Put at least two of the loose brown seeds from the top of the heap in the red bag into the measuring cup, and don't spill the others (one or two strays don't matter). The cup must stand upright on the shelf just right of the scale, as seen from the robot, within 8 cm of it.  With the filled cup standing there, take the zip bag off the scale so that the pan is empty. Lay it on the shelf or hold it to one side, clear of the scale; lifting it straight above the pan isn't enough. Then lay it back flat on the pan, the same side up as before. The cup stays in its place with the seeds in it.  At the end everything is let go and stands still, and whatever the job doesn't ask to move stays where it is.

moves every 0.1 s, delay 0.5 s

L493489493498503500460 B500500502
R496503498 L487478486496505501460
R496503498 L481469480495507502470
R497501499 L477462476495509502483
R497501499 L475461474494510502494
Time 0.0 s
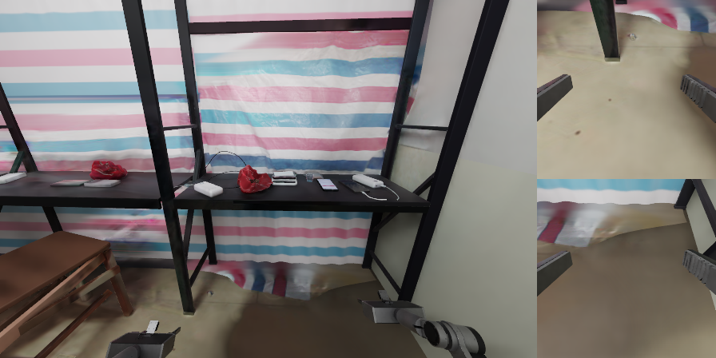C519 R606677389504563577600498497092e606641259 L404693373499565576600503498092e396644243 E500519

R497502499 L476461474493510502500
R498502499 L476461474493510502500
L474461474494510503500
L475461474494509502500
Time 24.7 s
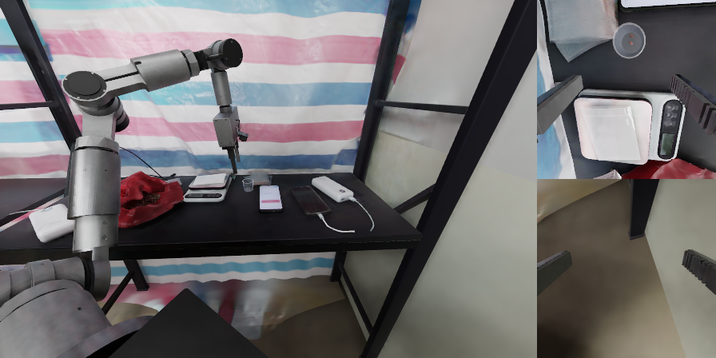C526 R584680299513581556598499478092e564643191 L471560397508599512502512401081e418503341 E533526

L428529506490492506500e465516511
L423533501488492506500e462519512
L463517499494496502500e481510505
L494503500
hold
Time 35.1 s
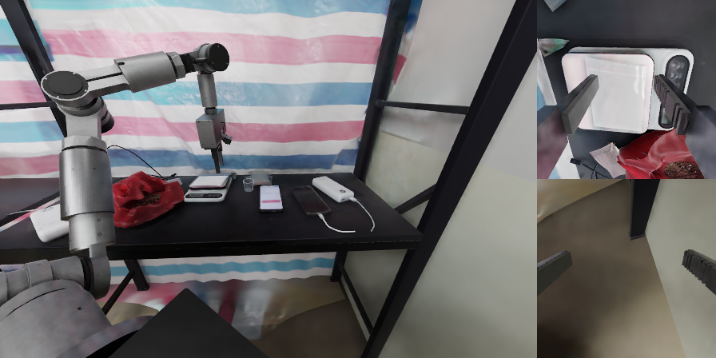C526 R584680299513581556598499478092e564643191 L458560395500599510502510401047e411502340 E533526

hold
hold
hold
hold
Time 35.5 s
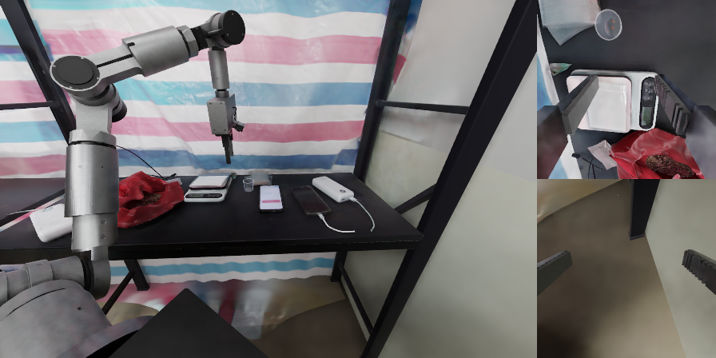C526 R584680299513581556598499478092e564643191 L468550388500599511502511401047e421498336 E533526

hold
hold
hold
hold
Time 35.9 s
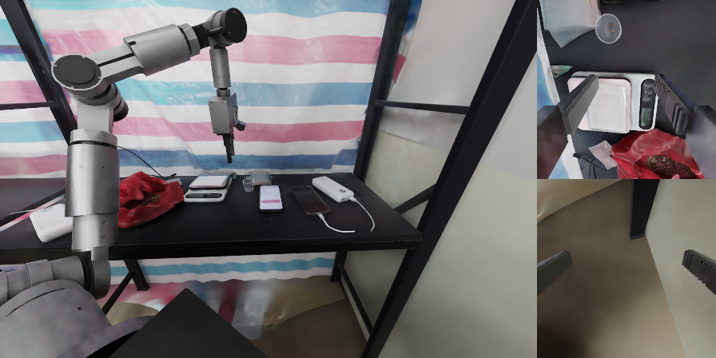C526 R584680299513581556598499478092e564643191 L468550388500599511501511401047e422498336 E533526

hold
hold
hold
hold
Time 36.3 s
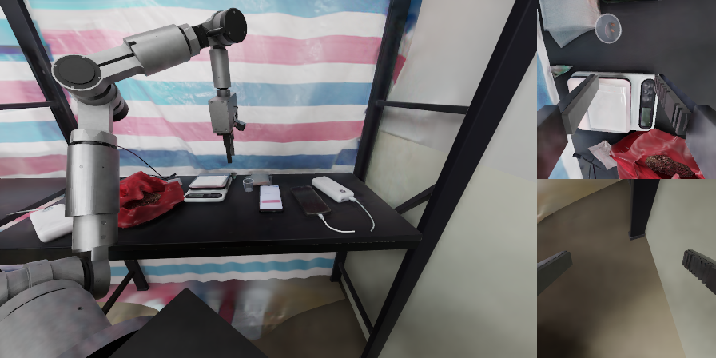C526 R584680299513581556598499478092e564643191 L468550388500599511501511401047e422498336 E533526

hold
hold
hold
hold
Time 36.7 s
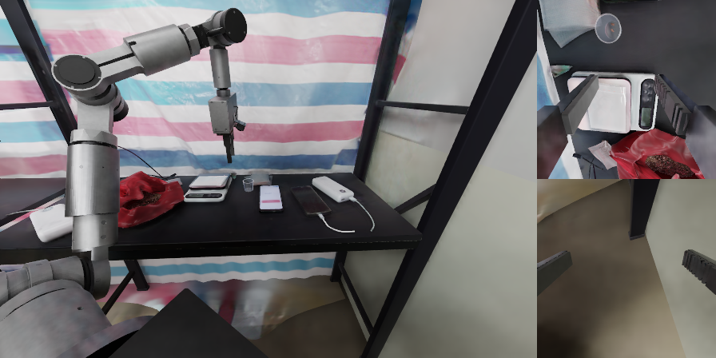C526 R584680299513581556598499478092e564643191 L468550388500599511501511401047e422498336 E533526

done
